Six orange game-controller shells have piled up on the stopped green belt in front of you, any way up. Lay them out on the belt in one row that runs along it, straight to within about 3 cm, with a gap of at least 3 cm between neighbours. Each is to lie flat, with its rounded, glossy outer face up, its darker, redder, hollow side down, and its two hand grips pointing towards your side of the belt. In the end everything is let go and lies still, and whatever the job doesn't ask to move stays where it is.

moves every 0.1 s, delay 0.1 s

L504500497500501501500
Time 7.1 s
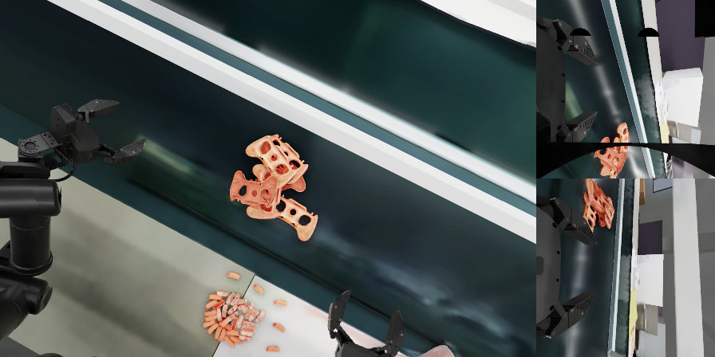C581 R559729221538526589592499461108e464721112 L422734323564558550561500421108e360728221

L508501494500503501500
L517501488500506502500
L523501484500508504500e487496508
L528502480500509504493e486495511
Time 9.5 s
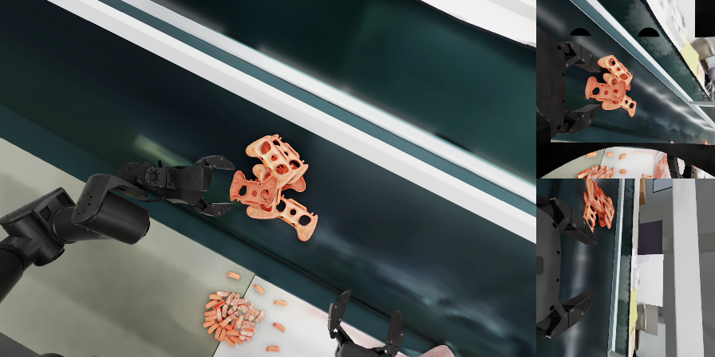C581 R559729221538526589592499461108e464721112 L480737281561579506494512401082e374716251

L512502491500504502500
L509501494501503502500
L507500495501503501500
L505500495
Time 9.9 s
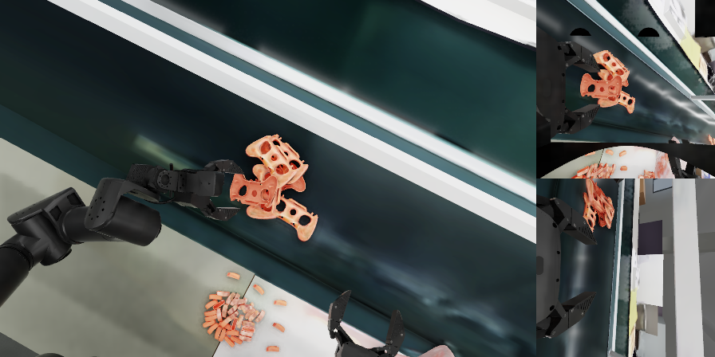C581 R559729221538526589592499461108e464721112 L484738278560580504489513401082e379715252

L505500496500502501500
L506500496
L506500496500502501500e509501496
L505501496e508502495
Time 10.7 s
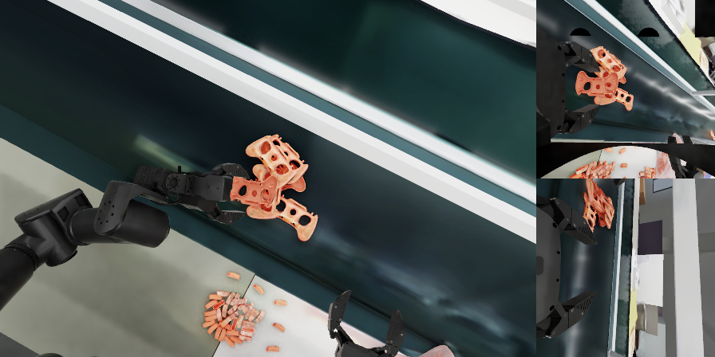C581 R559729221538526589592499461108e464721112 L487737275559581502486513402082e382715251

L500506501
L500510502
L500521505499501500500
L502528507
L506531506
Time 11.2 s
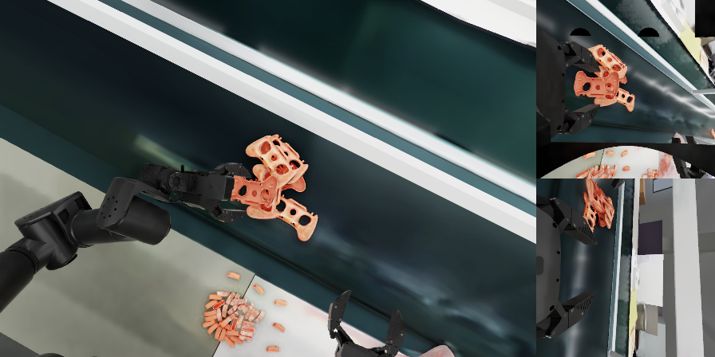C581 R559729221538526589592499461108e464721112 L487743277559581502484513402082e381717248

L511529503
L511522501
L508518500
L505510500499500500460e501497504
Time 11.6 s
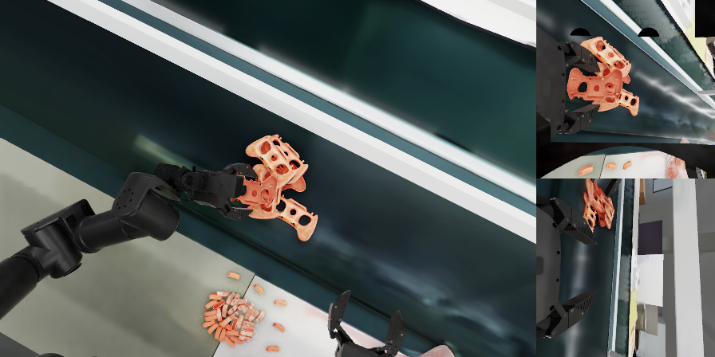C581 R559729221538526589592499461108e464721112 L492753278559581501484513402082e383719245

L502507500499500500460e498496507
L500502504501500501462
L500500501500500501477
L500500500500500500477
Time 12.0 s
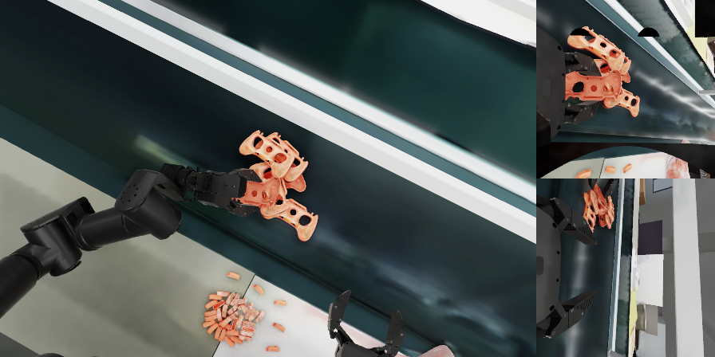C581 R559729221538526589592499461108e464721112 L493755278559581501484512402061e383718246

L500500501500500500477
L499496500
L499492500
L499478501
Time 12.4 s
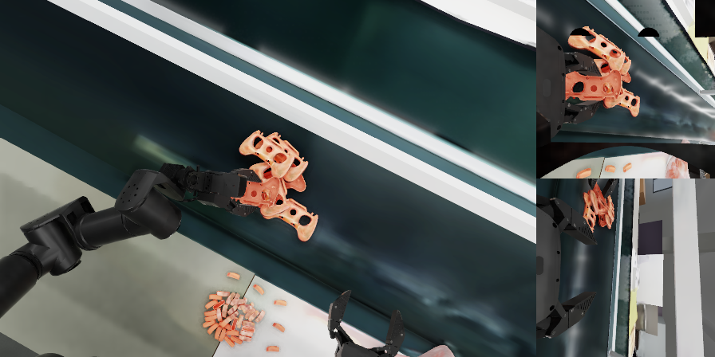C581 R559729221538526589592499461108e464721112 L492754278558581500484512402061e383718246

L498467501
L499458502
L498456501
L499465501
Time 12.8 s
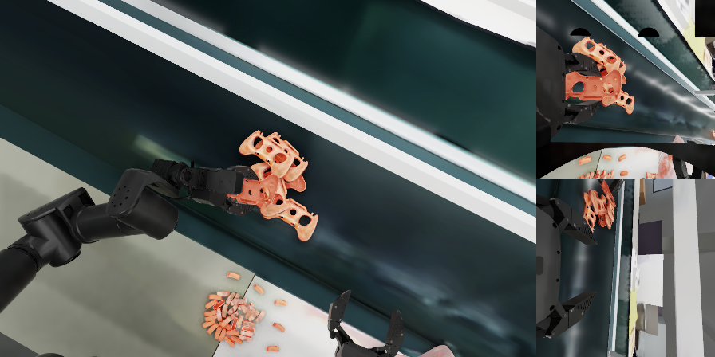C581 R559729221538526589592499461108e464721112 L491742278558581500484511402061e384714251

L500476501
L500489500
L500495500
hold
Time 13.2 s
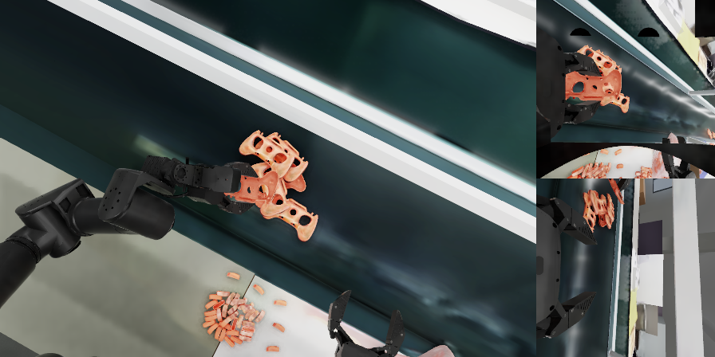C581 R559729221538526589592499461108e464721112 L491734278559581500484512402061e385711256

hold
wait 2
R496500502500498502500 L501498499498500499490
R493499504500496504500 L501497498496499498490
R486496507501493508500e520493487 L503495497491498495490
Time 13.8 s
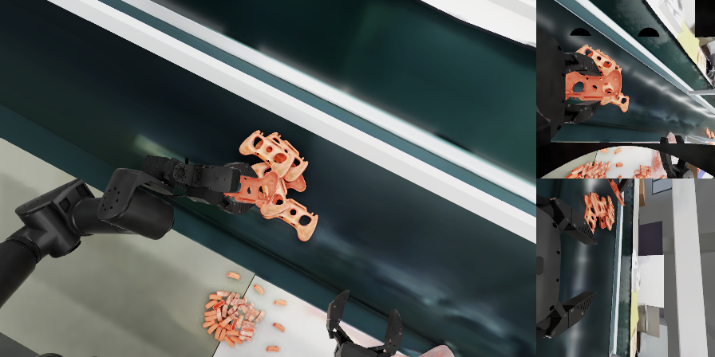C581 R558730221535528590593502463108e465720112 L491733278559580499484511402061e386711255

R481495510501490511500e527491485 L503493495487497494490
R477499510499488512500 L503492496485496493490
R477497512500487512500 L504491495485496493490
R477493513501487512500 L504492494484496493490
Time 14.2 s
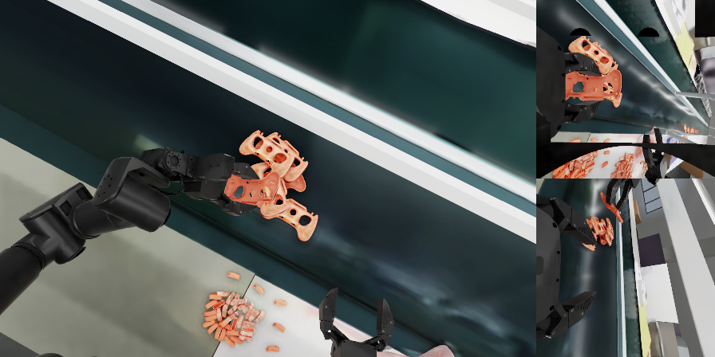C581 R549730226516531594596518477108e473718109 L493730275566574488488494401061e387713252

R479495512501488513500e526495502 L504491494484496492490
R478496512501488513500e527495504 L503492495484496492490
R477498512500487513500 L503492495484496493490
R476497513500487514500 L504492495484496493490
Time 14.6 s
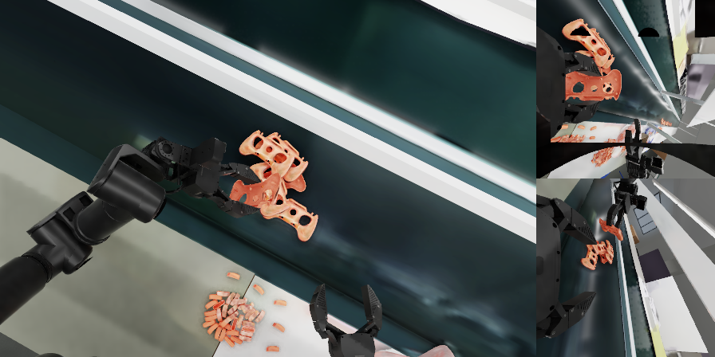C581 R539728231493530595593537495108e483717110 L494726272574562476491473404061e390716246

R478496513500488514500 L504491495485496493490
R477496513501488513500 L503492495484496493490
R477496513501487513500 L503492495484496492490
R476497513500487514500 L504492495484496492490e503504489
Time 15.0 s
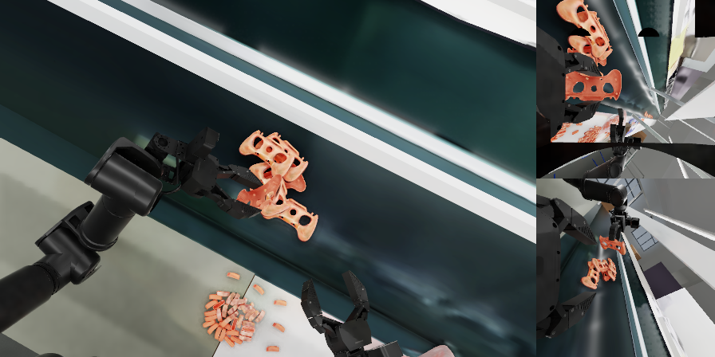C581 R528727235470525592583555512108e491716116 L496721270582548468492454412061e393718241

R477496514500488514500 L504492495484497493490e498503495
R476496514501488514500 L502492498485496494490
R476497513501487514500 L502493497485496493490
R476497513501487514500 L502493496484496493490
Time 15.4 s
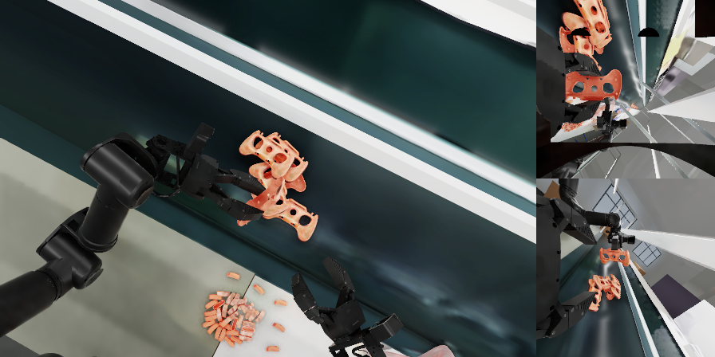C581 R518725241449516585566570527108e499715123 L498717267587531462489436424061e393719238

R477497513500487513500 L503494497484495493490
R477497513500488513500 L502494498485496494490
R480497512500489512500 L501496499487496495490
R485498509500492509500 L502497500491497496490
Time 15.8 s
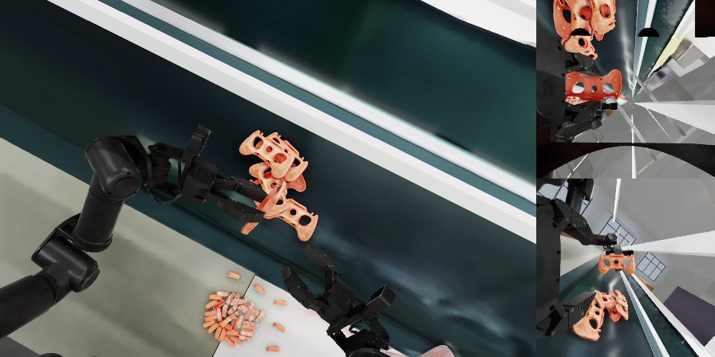C581 R508724245433503574545581538108e505713132 L499713265591514462486423438061e390721235

R488499507500494506500 L501499499492498497490
R489499506501495506500 L502497499493498497490
R490499506500495506500 L501499500494498497490
R492499505500496504500 L501499500495498498490
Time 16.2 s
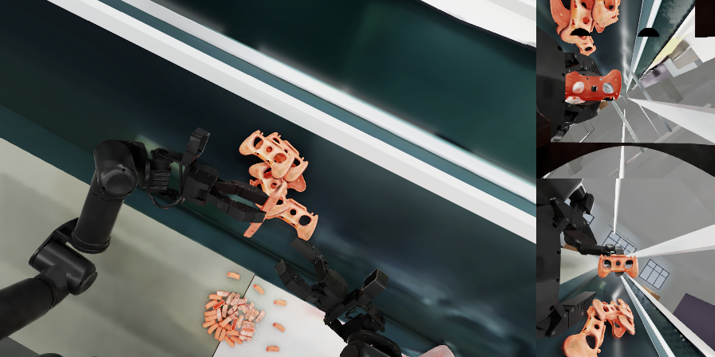C581 R503724248426496568533585542108e507712138 L500711264593505463483417446061e388722234

R494498504500497503500 L501500499496499499490
R495499503500497503500 L501500500497499499490
R495500503500497503500 L501499500497499498490e491501503
R495500504500497503500 L501499500496499498490e489502503
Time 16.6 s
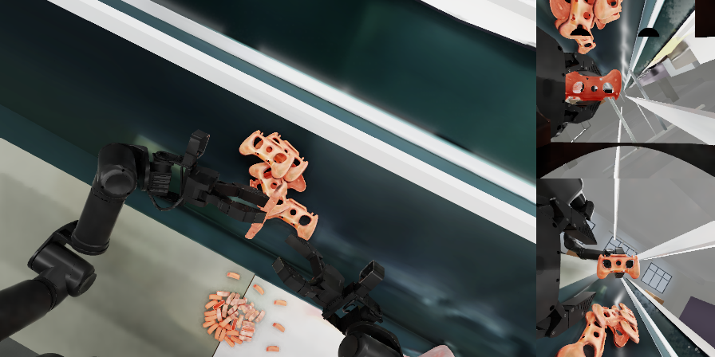C581 R501723249424492564527586543108e508712141 L501710263593501464482415450061e387723233

R494499504501497503500 L501503499496499500490
R496499503 L501502499
R498500502
Le492500504
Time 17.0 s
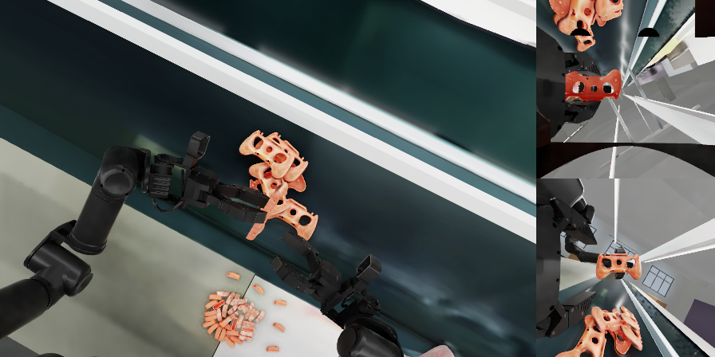C581 R499723250422490562523587544108e508711143 L501710263594499465481414453061e385723233

Le493500504
L500504500
hold
hold
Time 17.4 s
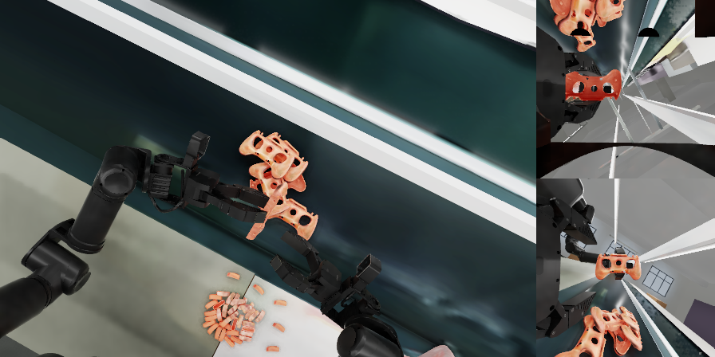C581 R499723250422489562523586544108e508711143 L501710263594499465482413454061e384723234

hold
hold
hold
hold
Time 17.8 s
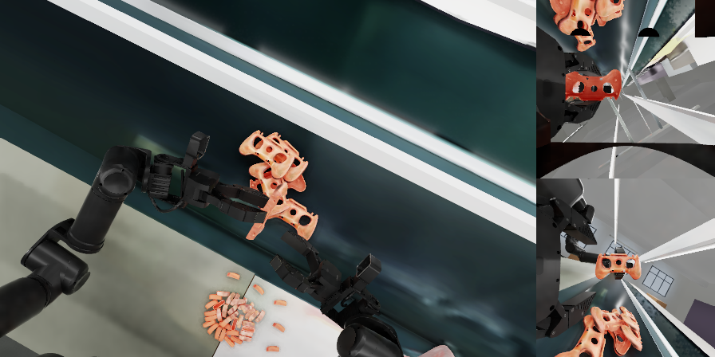C581 R499723250422489562523586544108e508711144 L501710263594499465481413454061e384723234

hold
R496500502500501501500
R493500504500502502500
R485499507501503504500
R481499510502504504500
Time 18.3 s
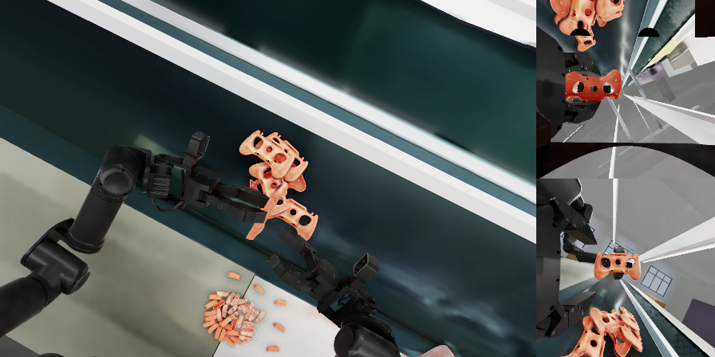C581 R497723252423488563523587544108e506713144 L501710263594499465481413454061e384723234

R484499507501502503500
R488499506501501502500
R490498507
R489498507500501502500
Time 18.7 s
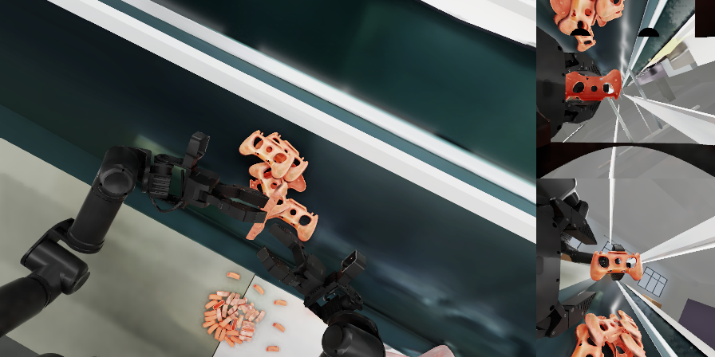C581 R492723255426484565521587545108e501716145 L501710263594499465481413454061e384723234

R492498505
R493499504
R494498504
R494498504
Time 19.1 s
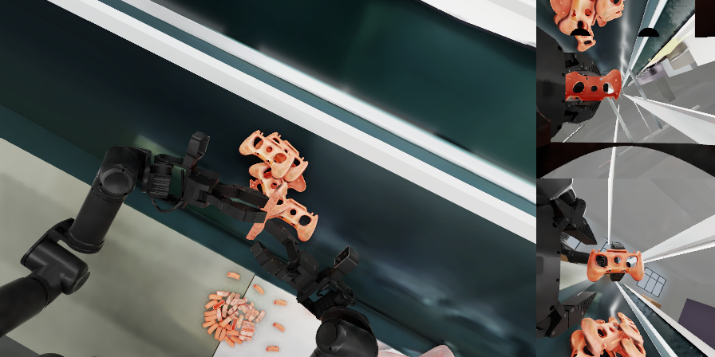C581 R488722258427483566520587545108e498717146 L501710263594499465481413454061e384723234

R494498504e502499498
R497498503e504498497
R499501501500500499460
R499501501500500499460
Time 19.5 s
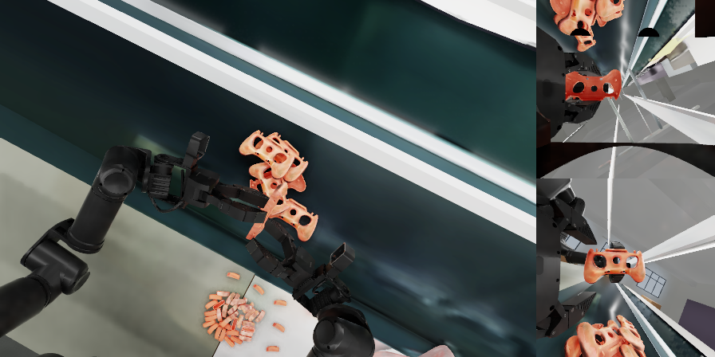C581 R486721259427483566520587545106e498717146 L501710263594499465481413454061e384723234

R498500501500500500460
R499500500500500500460
R500500500500500500464
R500500500500500500468
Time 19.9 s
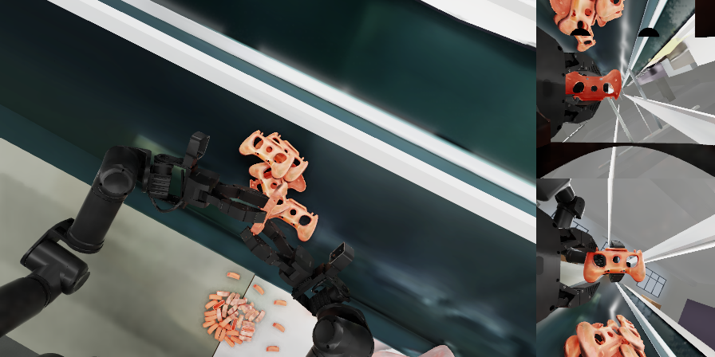C581 R486722260427483566520587545069e498717146 L501710263594499465481413454061e384723234

R500499500500500500468
R500499500500500500468
L500500500500500500527
L500500500500500500527
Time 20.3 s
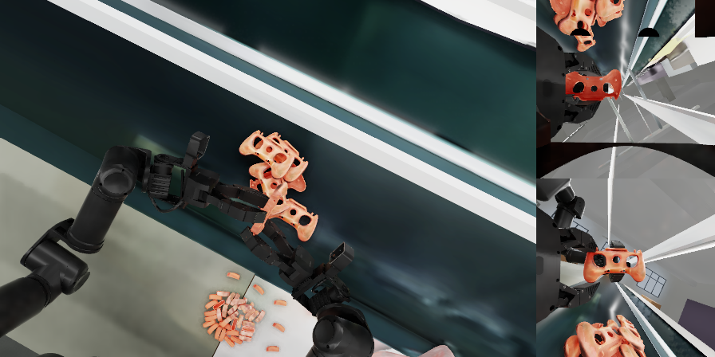C581 R486722260427483566520587545069e498717146 L501710263594499465481413454062e384723234

L500500500500500500523
L500500500500500500510
hold
hold
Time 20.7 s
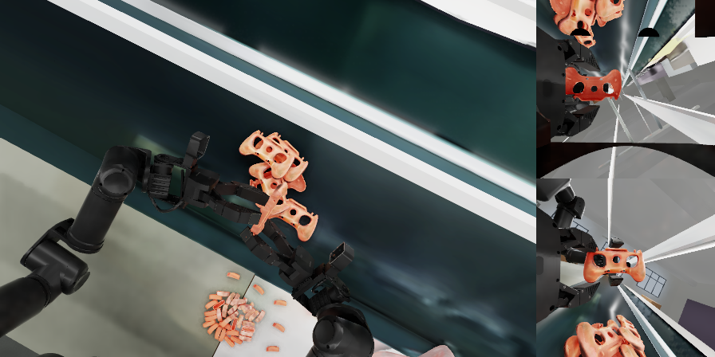C581 R486722260427483566520587545069e498717146 L501710263594499465481413454086e383724234

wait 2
R504501497 L495500502
R507502493 L490500503
R517506489496503499490 L480499507
R525509486492506499490 L473499510e469499512
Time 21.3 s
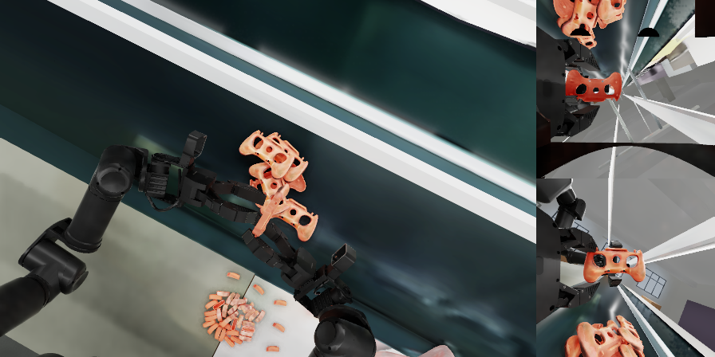C581 R488721258427483566521587544069e499717145 L498710264594499465481413454086e381723235

R530509485489510500490 L471504513503501501511e462495520
R531509486486512500490 L474512511506502503511
R531509486486512500490e497502485 L480515508511505504517
R532506487486512500490e499501488 L484518509515506505512
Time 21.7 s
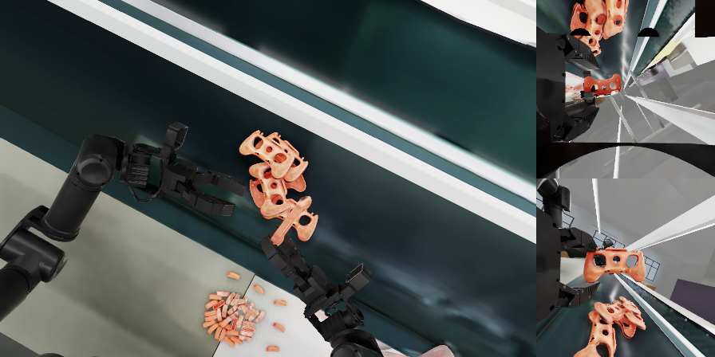C581 R499725253437496577526593525069e497718141 L487713269593503463482416449096e370721242

R532510486484512500490 L489517512517507505507
R532508487486513500490 L492517514517508506500
R532506489487513500490e496502497 L496515517517508506500
R533505489487513501490e505498484 L498514520517508506500
